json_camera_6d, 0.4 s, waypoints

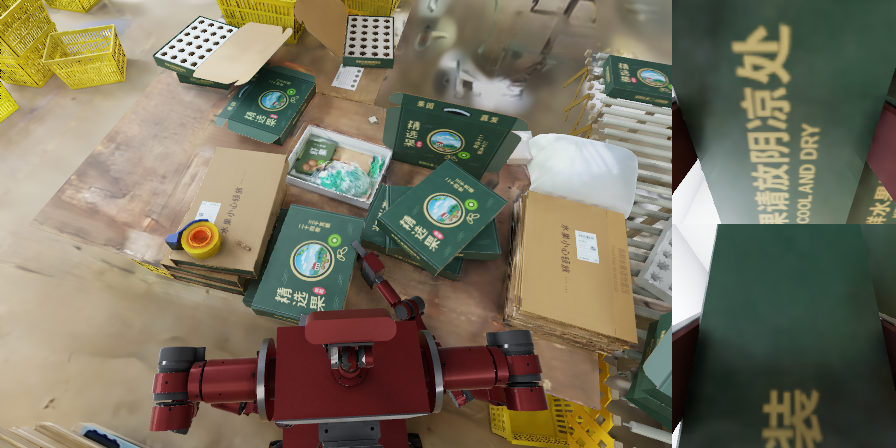R 74 95 1347, -54 -72 44, 1 51 86, 66. L -105 332 1209, 18 -85 50, 2 51 86, 66. Camera 1389, 0 -50 -86
{"right": {"position": [0.074, 0.095, 1.347], "rotation": [0.840, -0.471, 0.271, 0.011, 0.514, 0.858], "gripper": 0.066}, "left": {"position": [-0.105, 0.332, 1.209], "rotation": [0.983, 0.147, -0.111, 0.021, 0.514, 0.858], "gripper": 0.066}}

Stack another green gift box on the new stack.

{"right": {"position": [0.073, 0.100, 1.358], "rotation": [0.840, -0.473, 0.265, 0.014, 0.507, 0.862], "gripper": 0.024}, "left": {"position": [-0.106, 0.338, 1.221], "rotation": [0.983, 0.159, -0.097, 0.003, 0.507, 0.862], "gripper": 0.024}}
